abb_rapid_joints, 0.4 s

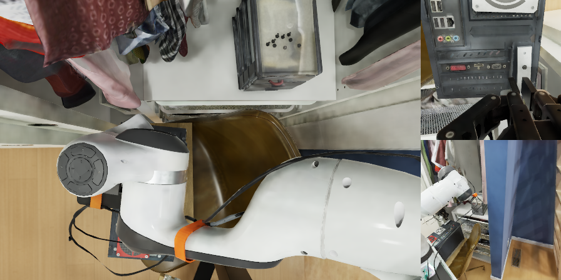R joints -11 65 62 -121 -88 125 91, 324 434 -25, 9 2 -100, -26 97 -1, 13. Camera 372 317 731, 5 -7 -100, 37 -93 8
MoveAbsJ [-10.8,65.3,61.9,-121.4,-88.2,125.3,90.9], vmax, fine, tool0;
g_MoveTo 13.1;

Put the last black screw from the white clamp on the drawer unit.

MoveAbsJ [-5.4,69.7,58.7,-115.8,-90.8,125.9,91.2], vmax, fine, tool0;
g_MoveTo 12.9;
